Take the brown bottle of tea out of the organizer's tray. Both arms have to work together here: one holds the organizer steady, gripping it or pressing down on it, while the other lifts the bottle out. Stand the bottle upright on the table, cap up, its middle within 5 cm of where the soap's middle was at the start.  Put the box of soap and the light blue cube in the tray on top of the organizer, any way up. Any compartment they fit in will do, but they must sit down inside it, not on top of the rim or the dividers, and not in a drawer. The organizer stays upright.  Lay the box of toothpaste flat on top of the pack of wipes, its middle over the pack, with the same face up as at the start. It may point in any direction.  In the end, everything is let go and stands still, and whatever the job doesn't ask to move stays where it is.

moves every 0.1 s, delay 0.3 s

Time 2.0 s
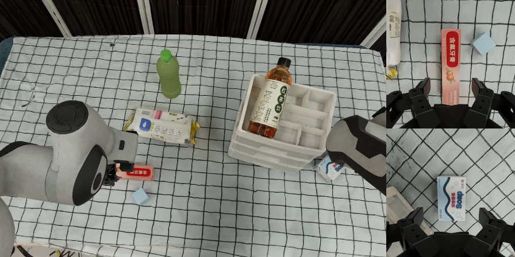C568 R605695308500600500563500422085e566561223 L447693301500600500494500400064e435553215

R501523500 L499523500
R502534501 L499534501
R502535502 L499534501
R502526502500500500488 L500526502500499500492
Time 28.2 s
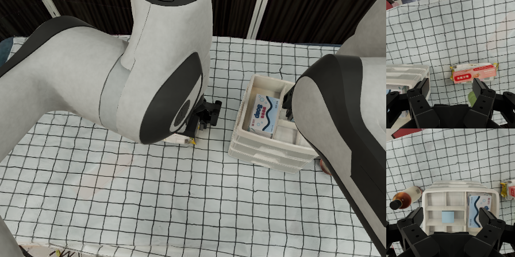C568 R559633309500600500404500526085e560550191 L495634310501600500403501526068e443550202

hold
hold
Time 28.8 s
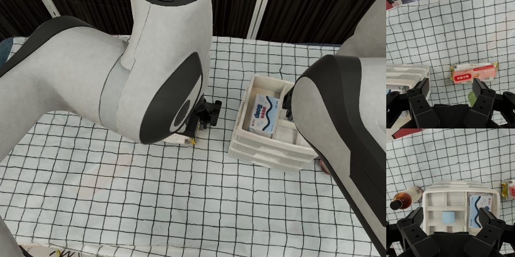C568 R559634309501600500404501527085e560550191 L495634310501600500403501526068e443550202

hold
hold
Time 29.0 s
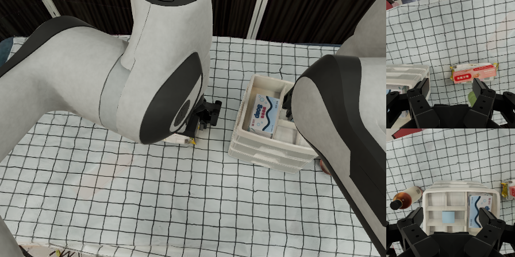C568 R559634309501600500404501527085e560550191 L495634310501600500403501526068e443550202

hold
hold
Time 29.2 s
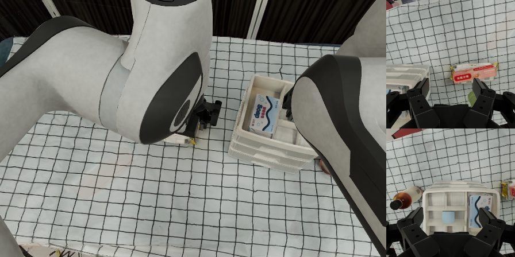C568 R559634309501600500404501527085e560550191 L495634310501600500403501526068e443550202

hold
hold
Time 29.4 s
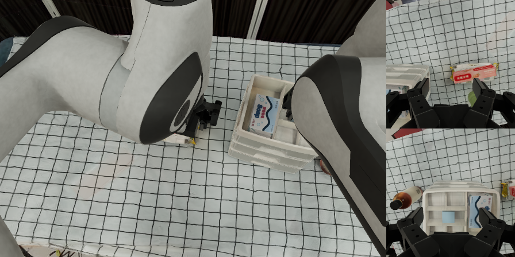C568 R559634309501600500404501527085e560550191 L495634310501600500403501526068e443550202

done
